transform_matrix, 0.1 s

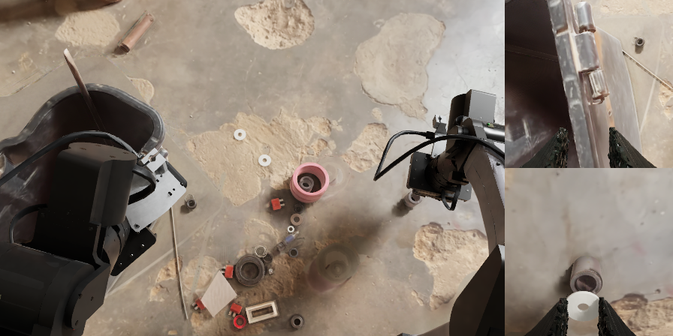R 291 -365 73, 3 -1 -100, -43 -90 0, 22. L 297 129 322, 50 1 -86, -74 -50 -44, 28. Camera 130 -11 877, 31 -6 -95, -20 -98 0
right matrix: 0.903 -0.428 0.031 0.291 -0.427 -0.904 -0.015 -0.365 0.035 0.000 -0.999 0.073; gripper: 0.022
left matrix: 0.441 -0.743 0.503 0.297 -0.864 -0.503 0.014 0.129 0.243 -0.441 -0.864 0.322; gripper: 0.028

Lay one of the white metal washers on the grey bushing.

right matrix: 0.904 -0.428 -0.004 0.285 -0.428 -0.904 0.005 -0.364 -0.005 -0.003 -1.000 0.051; gripper: 0.012
left matrix: 0.448 -0.728 0.519 0.293 -0.844 -0.537 -0.024 0.124 0.296 -0.427 -0.855 0.328
